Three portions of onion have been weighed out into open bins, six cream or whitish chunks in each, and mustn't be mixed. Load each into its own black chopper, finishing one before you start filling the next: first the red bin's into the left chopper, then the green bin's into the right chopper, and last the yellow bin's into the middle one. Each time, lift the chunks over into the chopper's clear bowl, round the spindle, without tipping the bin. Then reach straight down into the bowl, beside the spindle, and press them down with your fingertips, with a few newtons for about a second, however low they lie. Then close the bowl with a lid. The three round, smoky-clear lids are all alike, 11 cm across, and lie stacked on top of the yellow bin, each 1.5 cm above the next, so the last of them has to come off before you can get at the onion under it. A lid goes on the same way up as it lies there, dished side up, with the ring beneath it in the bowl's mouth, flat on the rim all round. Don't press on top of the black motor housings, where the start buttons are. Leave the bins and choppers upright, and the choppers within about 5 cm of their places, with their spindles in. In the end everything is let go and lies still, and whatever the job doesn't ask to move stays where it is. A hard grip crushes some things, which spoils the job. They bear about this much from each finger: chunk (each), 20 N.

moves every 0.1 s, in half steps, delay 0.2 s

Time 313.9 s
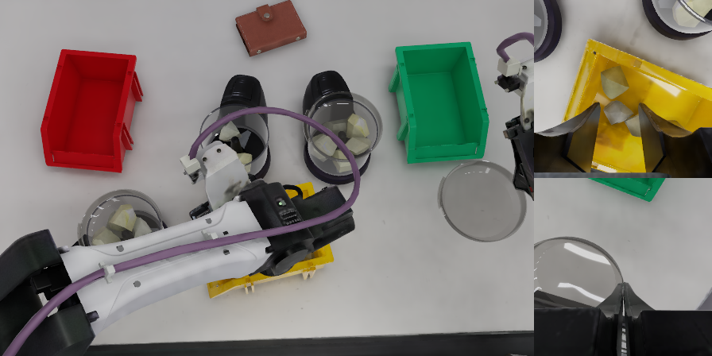C569 R579682320482591539591500542003 L486704306465581547581501559042

L504498502
L506498502
L506496502
L506496502
L506498502
L506498502
L506498502
L504496502
L504498500
hold
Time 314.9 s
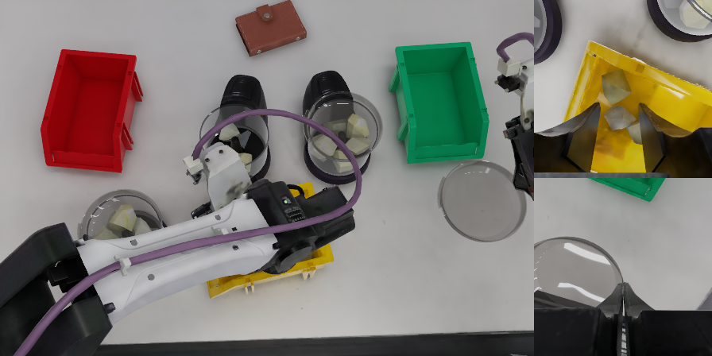C569 R579682320482591539591500542003 L485706307463581546581503559042

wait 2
L500506500
L498512502498498502500
L494520502496498506500
L490528503493496508500
L490530501493496510500
L490530501493496508500
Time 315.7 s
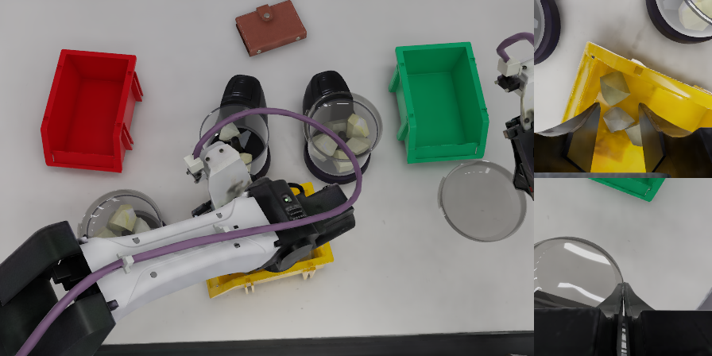C569 R579682320482591539591500542003 L485707307462581546580504559042

L490526501493498508500
L490526501493498508500
L490526501495498508500
L492524499495498508500
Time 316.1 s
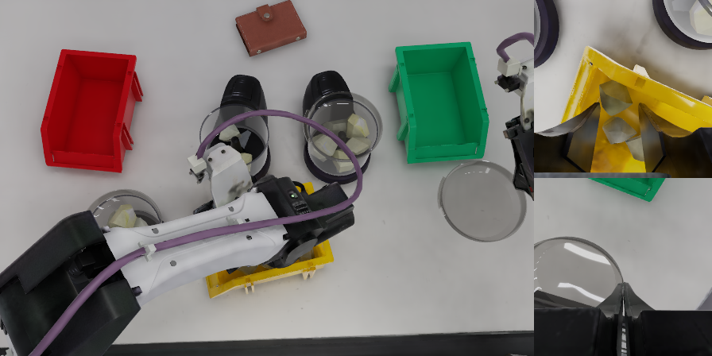C569 R579682320482591539591500542003 L484712308458580543579509561042

L494518498496498506500
L496510498
L496504498
L494502498
